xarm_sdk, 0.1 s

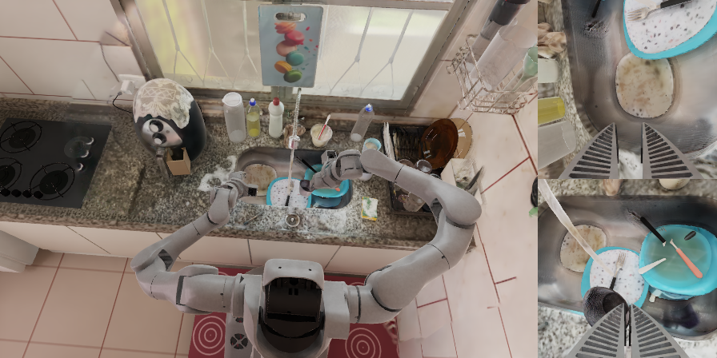R 500 -102 257, 23 22 -95, 15 -97 -19, 5. L 564 209 174, 65 -7 -76, -75 11 -65, 33. Camera -115 49 1420, 48 3 -88, 7 -100 1
right.set_servo_cartesian([500.5, -101.6, 257.1, -168.4, -14.7, 5.7])
right.set_gripper_position(35)
left.set_servo_cartesian([564.3, 208.8, 174.4, -139.3, 1.3, -97.3])
left.set_gripper_position(230)

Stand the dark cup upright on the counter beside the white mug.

right.set_servo_cartesian([508.4, -137.3, 259.7, -168.3, -15.0, 1.1])
right.set_gripper_position(0)
left.set_servo_cartesian([560.2, 179.7, 161.6, -141.2, 0.5, -94.9])
